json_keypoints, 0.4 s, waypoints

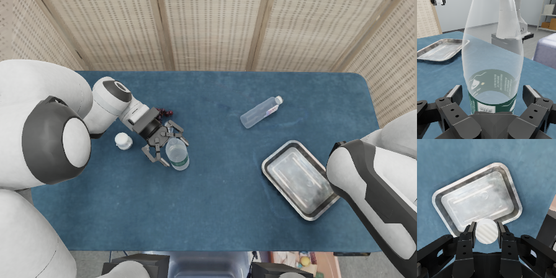R 341 -322 208, 1 5 -100, -96 -29 -2, 29. L 404 133 94, -55 -76 -34, -81 59 0, 85. Camera 153 17 873, 37 2 -93, 6 -100 0
{"right": {"points": [339.9, -328.2, 327.5, 364.6, -314.9, 208.2, 317.2, -329.1, 207.1]}, "left": {"points": [469.7, 224.7, 135.7, 361.2, 164.3, 94.2, 446.1, 102.6, 94.5]}}

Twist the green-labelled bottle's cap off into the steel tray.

{"right": {"points": [355.9, -334.6, 209.1, 351.7, -330.7, 88.8, 331.9, -330.3, 91.2]}, "left": {"points": [498.5, 264.5, 154.6, 389.9, 204.1, 113.1, 474.8, 142.4, 113.4]}}
